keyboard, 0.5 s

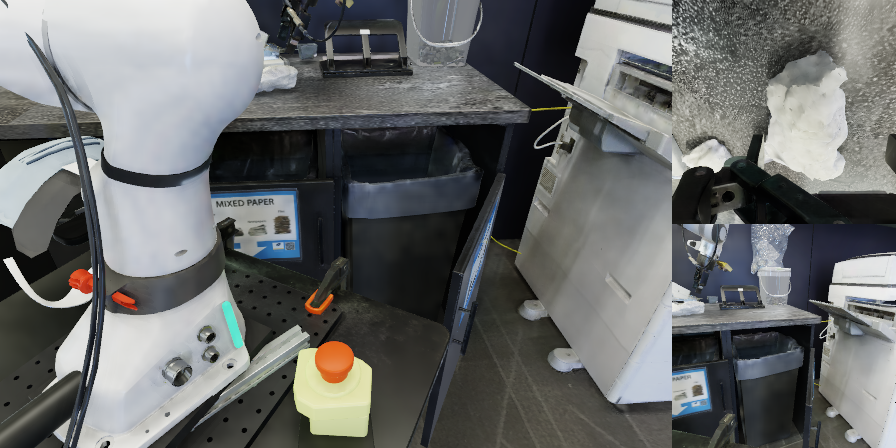R -130 226 1135, -41 91 3, 30 17 -94, 88. Camera 339, 0 56 83, 100 0 0

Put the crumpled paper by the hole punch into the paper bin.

> a23 f56 w3
